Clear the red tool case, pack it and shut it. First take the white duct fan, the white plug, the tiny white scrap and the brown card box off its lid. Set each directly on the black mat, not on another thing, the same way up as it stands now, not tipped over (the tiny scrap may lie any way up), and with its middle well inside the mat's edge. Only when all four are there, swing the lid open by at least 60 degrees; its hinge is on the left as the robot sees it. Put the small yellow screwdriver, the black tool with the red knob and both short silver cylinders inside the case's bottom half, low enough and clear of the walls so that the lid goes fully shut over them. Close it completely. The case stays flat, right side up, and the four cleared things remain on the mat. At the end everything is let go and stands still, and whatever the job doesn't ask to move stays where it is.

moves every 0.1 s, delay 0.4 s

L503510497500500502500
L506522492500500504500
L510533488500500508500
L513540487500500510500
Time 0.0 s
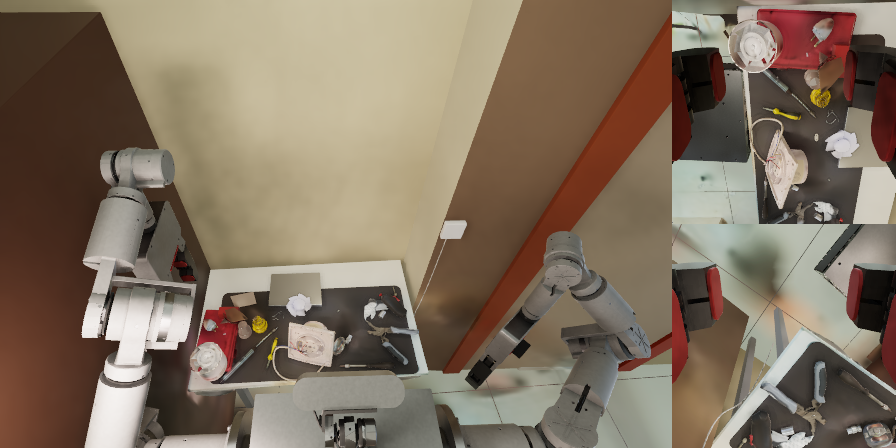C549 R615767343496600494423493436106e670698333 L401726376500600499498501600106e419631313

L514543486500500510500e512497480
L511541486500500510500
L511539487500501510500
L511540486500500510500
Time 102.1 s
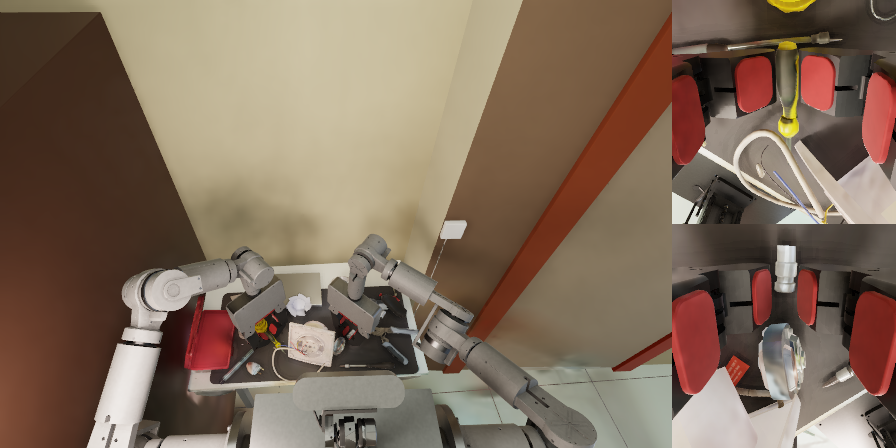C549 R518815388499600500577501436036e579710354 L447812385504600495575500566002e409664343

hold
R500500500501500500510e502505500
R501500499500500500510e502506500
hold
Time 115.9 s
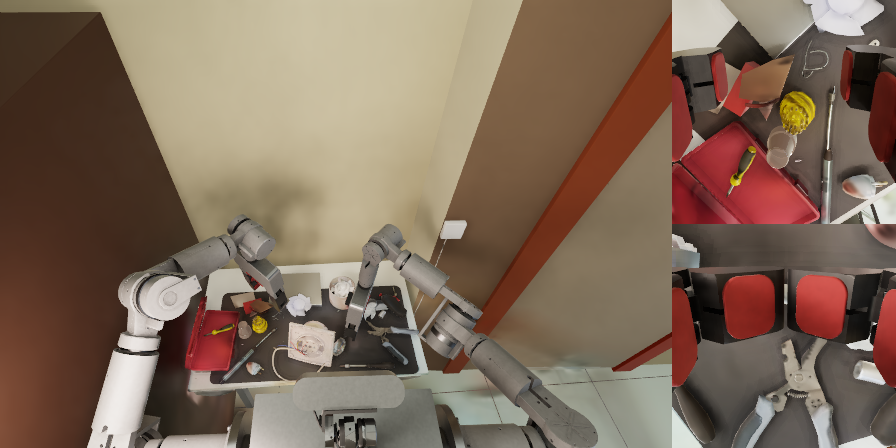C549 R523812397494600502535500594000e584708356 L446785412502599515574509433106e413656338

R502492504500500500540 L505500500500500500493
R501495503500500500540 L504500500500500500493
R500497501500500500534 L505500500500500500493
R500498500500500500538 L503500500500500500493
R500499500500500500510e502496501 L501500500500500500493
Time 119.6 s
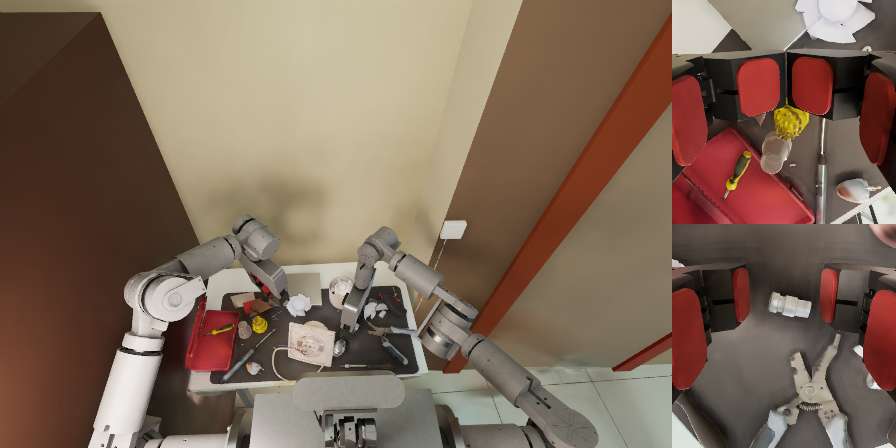C549 R521815397495600502543500590064e581707355 L449785412502599515573509433001e415657338

R501500502500500500493
R500499501500498500493
R499498501500498500493
R499497501500499500495
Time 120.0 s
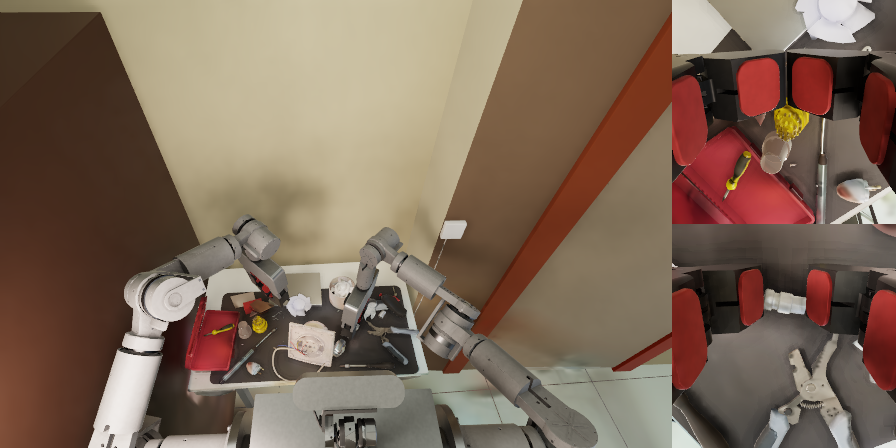C549 R522816397495600502546500589038e583708356 L449785412502599515573509433001e415657338

R499492502500500500495
R500489502
R499488502
R499489501
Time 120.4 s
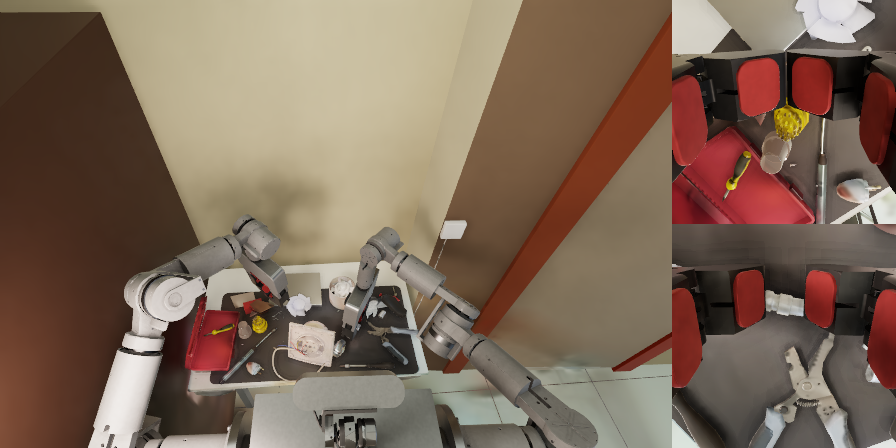C549 R523816398496600502545500589017e582707356 L449785412502599515573509433001e415657338

R499494501500500500507
hold
hold
hold
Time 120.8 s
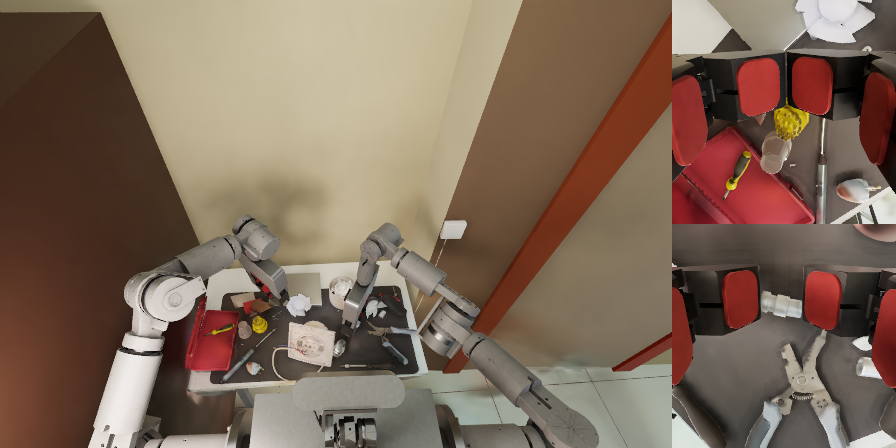C549 R523811399495600502545500589010e581704355 L449785412502599515573509433001e415657338

hold
R498497501500509501500 L501500500500500500540
R495493502501519502500 L503500500500500500540
R491492505501532504500 L504500500500500500540
R490493508500542505500 L503500500500500500540
R488496510499546506500 L503500500500500500540
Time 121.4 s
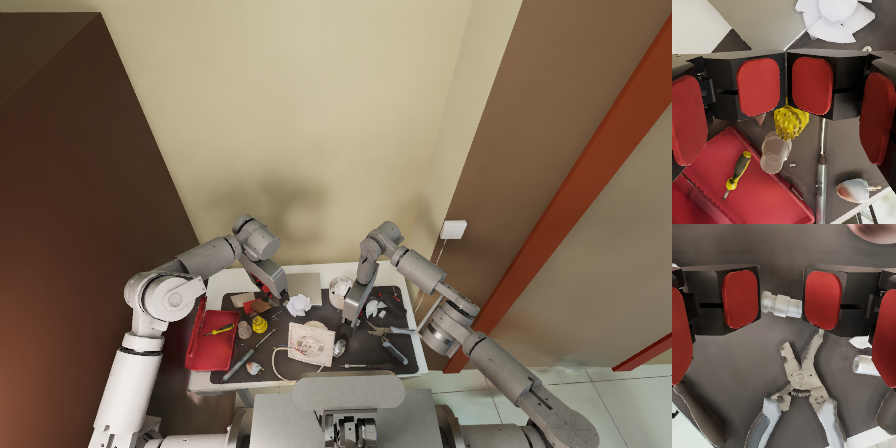C549 R522810399495600502547500588010e581703355 L450785412502599515573509433016e415657338

R486497513499548506500 L504500500500500500525
R486502514499547507500 L503500500500500500510
R487506513499546507500 Le495503503
R488510508498541506500e496500499 Le494503503
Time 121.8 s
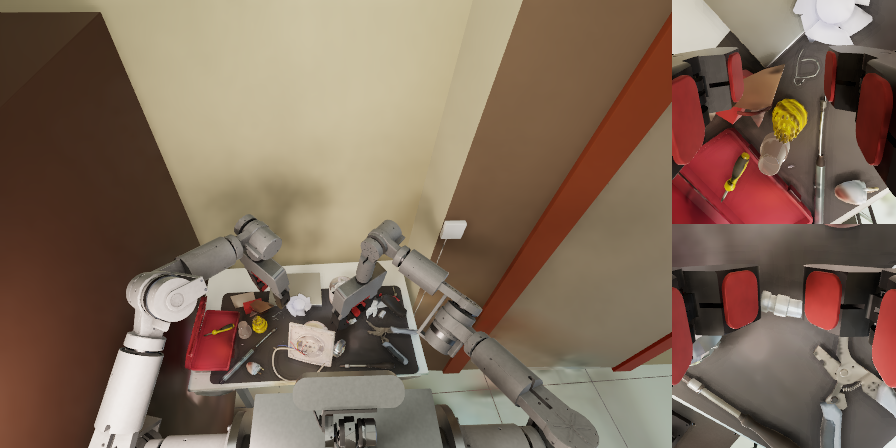C549 R518807401491599506584504554010e583705356 L451785413502599515573509433089e416657338

R488511505497536506500e495499499
R489511502497525504500
R494512502498516502500
R496509501499508501500
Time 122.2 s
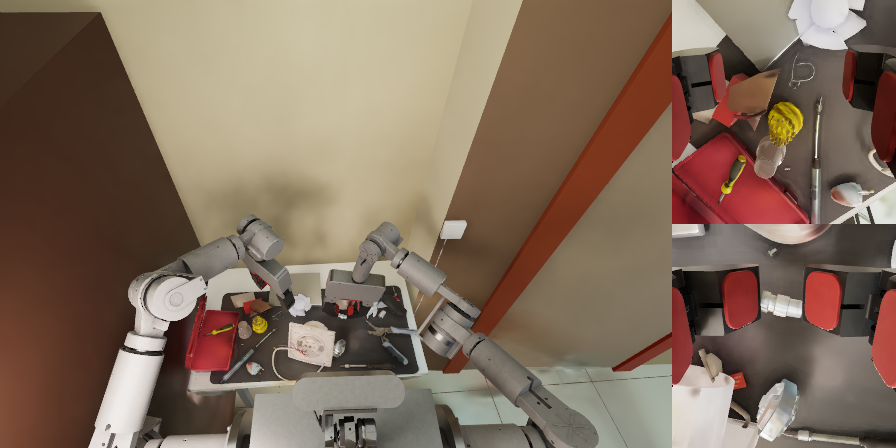C549 R512808407488599511598514488010e582706355 L452785413502599515573509433106e416658339

R498508501
R499505500
R500503500e501506500
Re501507500
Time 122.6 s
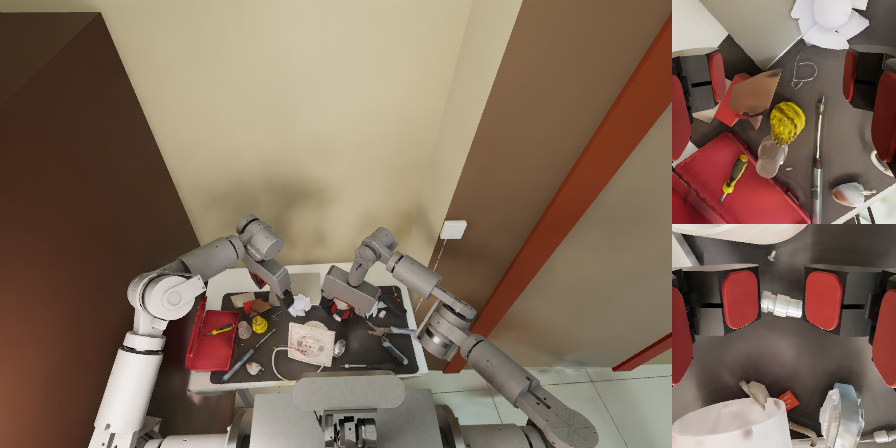C549 R509813407487598512588517456010e579706355 L452785413502599515573509433106e416658339

hold
hold
hold
hold
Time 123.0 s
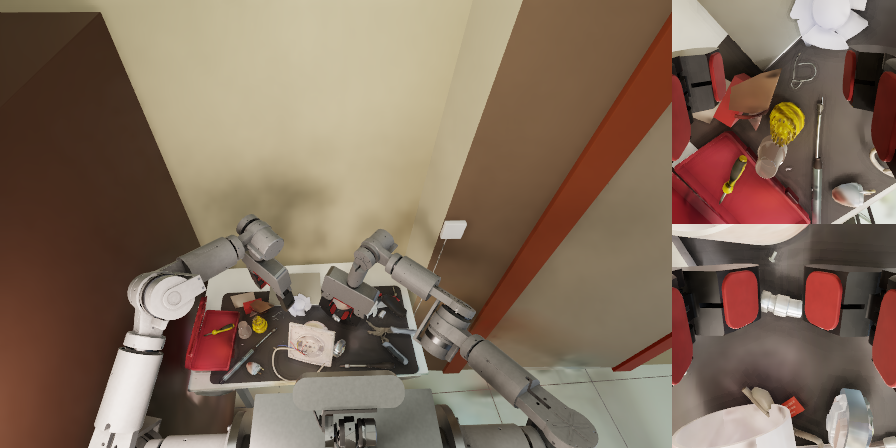C549 R509815408487598512588518455010e579706354 L452785413502599515573509433106e416658339

hold
R500497500500500500540
R500495500500500500540
R500492500500500500540
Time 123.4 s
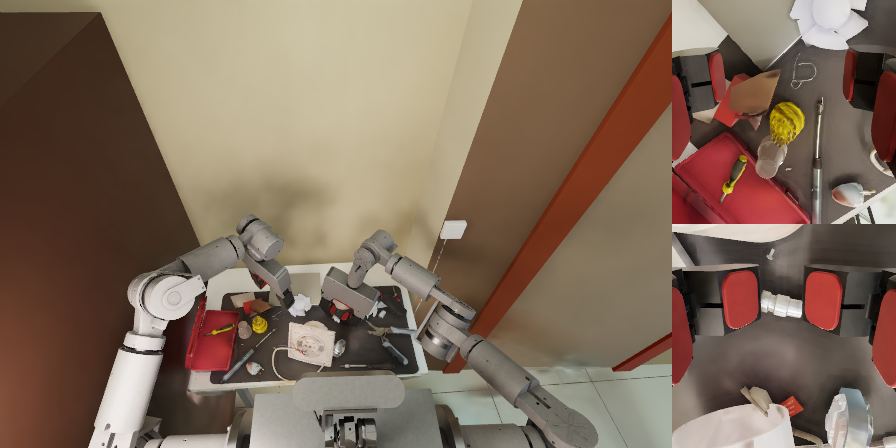C549 R509815407487598511587517455010e579706354 L452785413502599515573509433106e416658339

R500489500500500500540
R501484500500500500540
R501480499500500500524
R504475496500496499509
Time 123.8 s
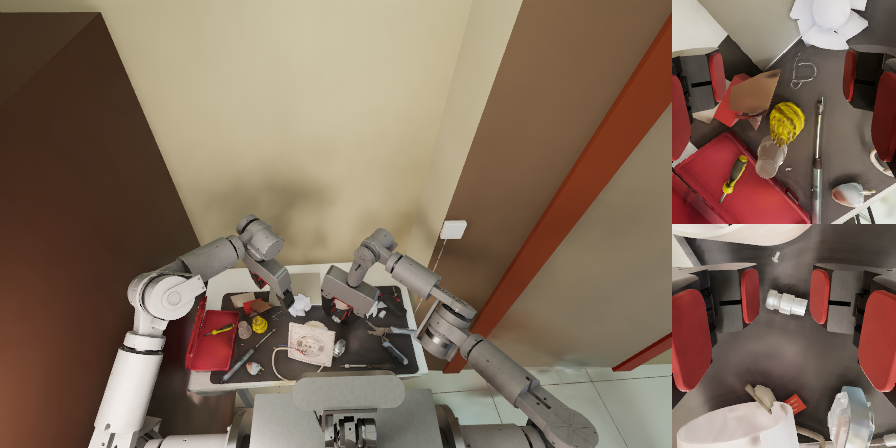C549 R509813408487598512588518455057e579705355 L452785413502599515573509433106e416658339

R509471494499492497505
R524472493499482495500 L513500499502500498500
R536474493500473494500 L526500498503499496500
R548481498501465493500 L543499498504499494500e502496497
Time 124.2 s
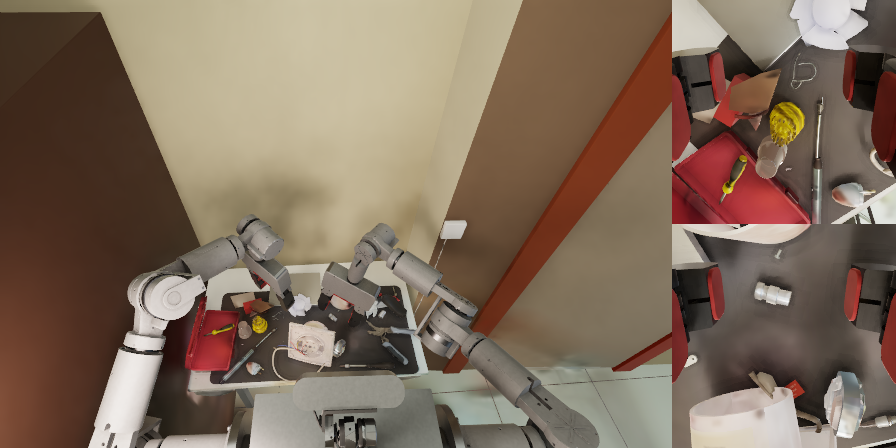C549 R509807407487598512588517456106e580702355 L452785413502599515573509433106e416658339

R553486502502461493500 L555498498505499492500e506496496
R555493510503459494500 L558499497506500491500
R556499516503459495500 L557500498507499491500
R551504519503461495500 L557506496506499492500
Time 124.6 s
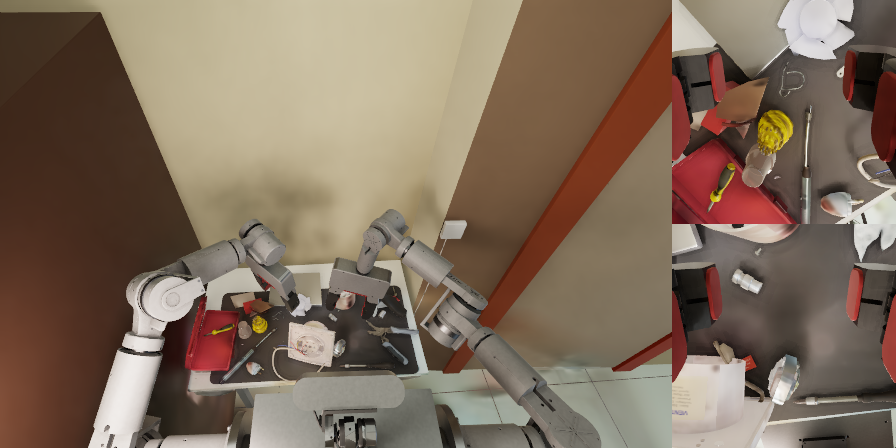C549 R520795405491599508599510486106e586697357 L459786412505598518575508434106e416657338

R545508520503463495500 L557511494505500492500
R531509515502472496500 L551520492504500493500
R521509510501480497500 L545527491503499494500e519514504
R512507506500488498500e503509500 L530533492502500497500e515520508
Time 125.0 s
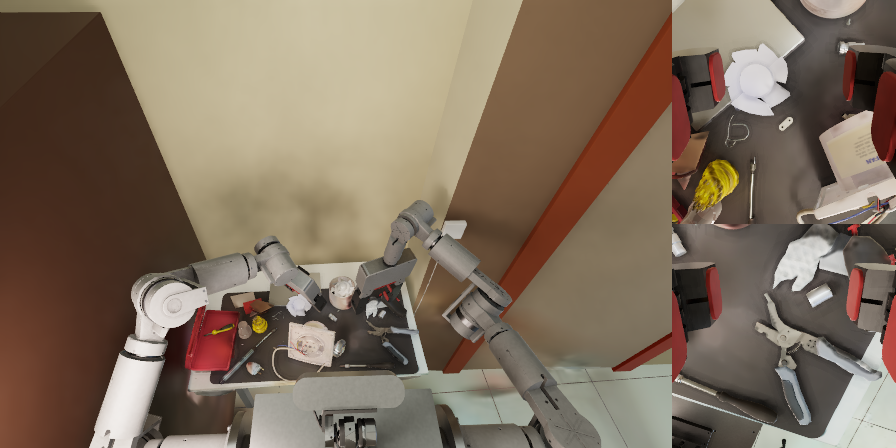C549 R543793411494599509589501546106e601698360 L483786411517595526576504436106e421655336

R507505503500493499500e501509500 L518536494
R503503501 L510528496
L506521496
L503510498
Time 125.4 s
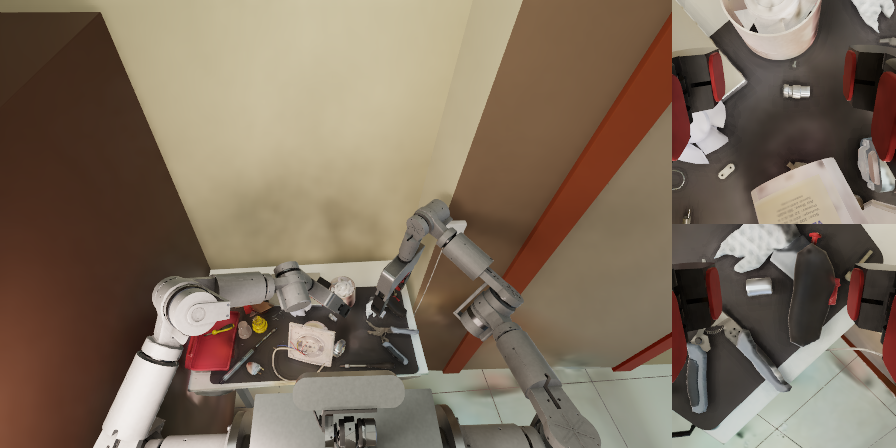C549 R554796416496599510565495576106e607699361 L503794410525591532577501437106e429658336

L501502500
hold
hold
hold
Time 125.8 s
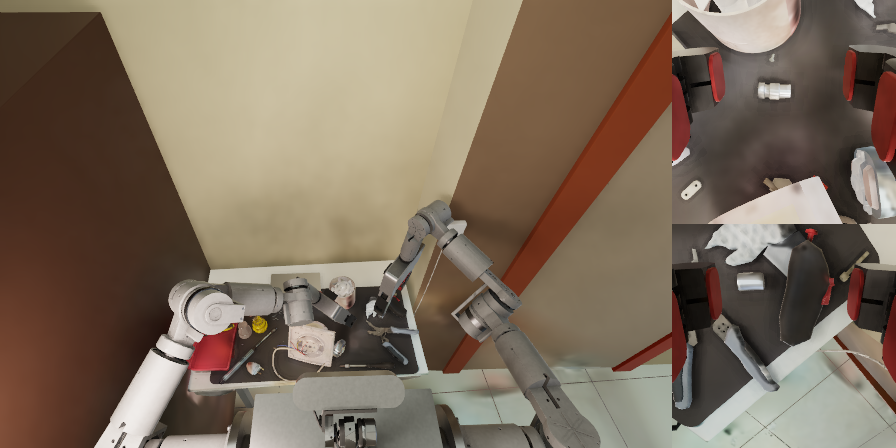C549 R556797417497599510562495578106e607701361 L507805407525591532577501436106e433665338

L498508503499501500495
L497515506499503500495
L497517506500503500493
L498515505500502501493
L499511503500501501493e495515508
L499510501500501500493e493513507
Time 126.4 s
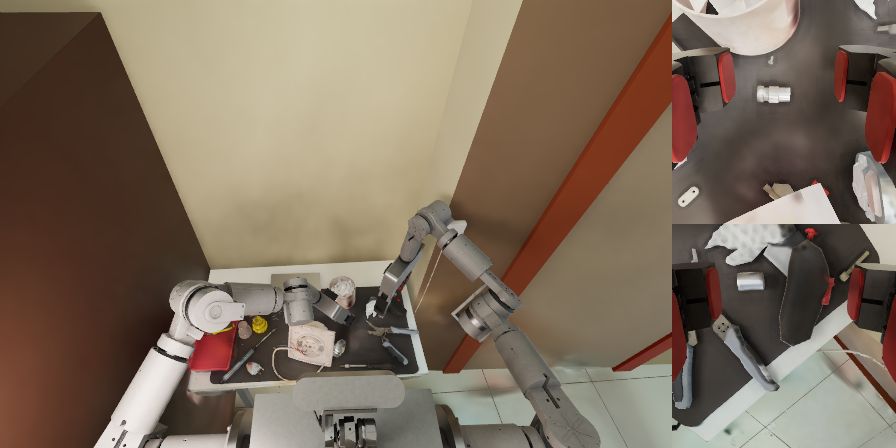C549 R556797417497599510562495578106e607701361 L508807408526591531576501435098e432667340

L500508500500501500493
L500505501500500500493
L499502501500500500493
L500500500500500500493
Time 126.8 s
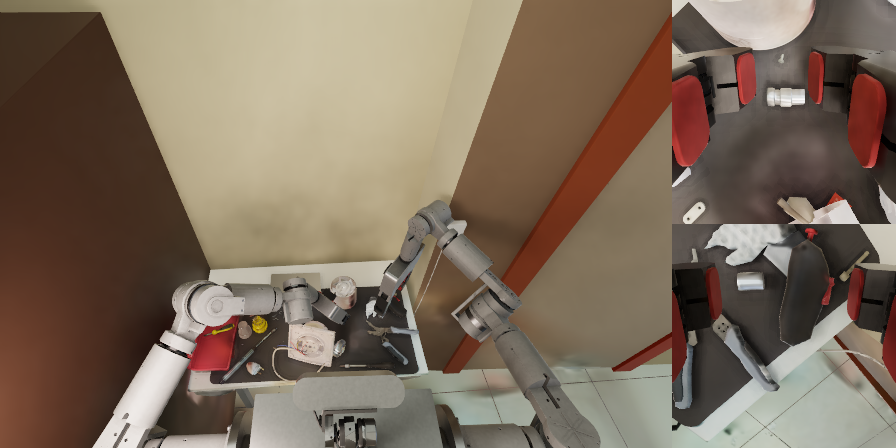C549 R556797417497599510562495578106e607701361 L506813411526591531574502433070e431673343

L500500500500500500493
L497495500500500500493
L499495500500500500493
L500498500500500500493
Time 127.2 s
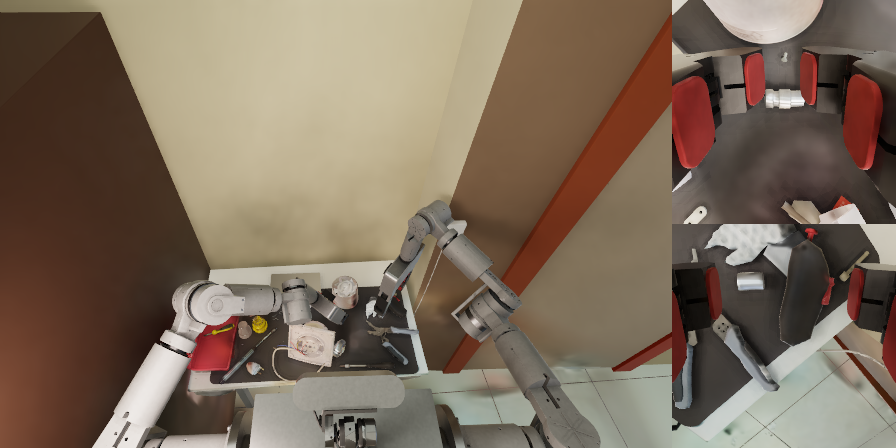C549 R556797417497599510562495578106e607701361 L506814411526591531574502433042e430674343

L500500500500500500496
L500500500500500500493
L500500500500500500496
hold
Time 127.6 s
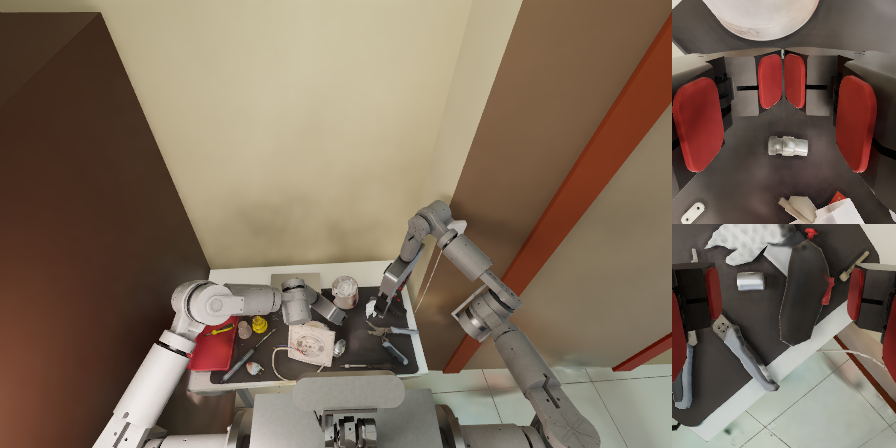C549 R556797417497599510562495578106e607701361 L506813410526591531574501433017e430673343

hold
L500500500500500500507
hold
hold
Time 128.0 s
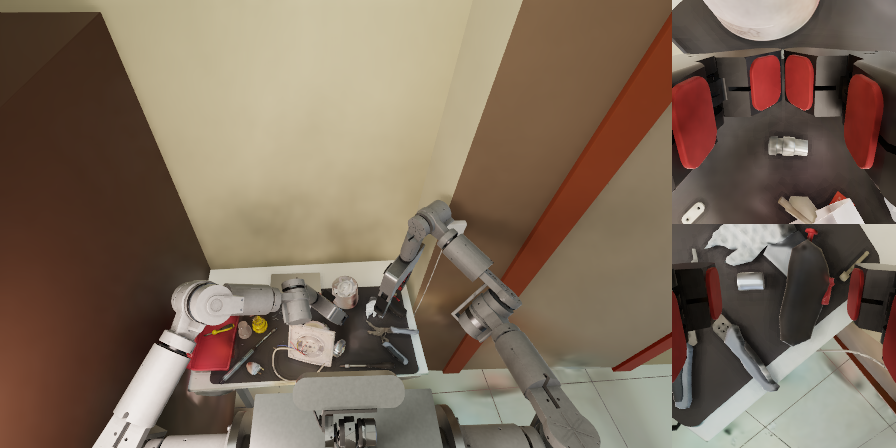C549 R556797417497599509562495578106e607701361 L506813410526591531574501433002e430673343

hold
L499492498500500500540
L498484497500500500540
L497480496498498501540
L495481494496496501540
L491488491496494502540
L485495488496493503525
L486502487494493503509e499504502
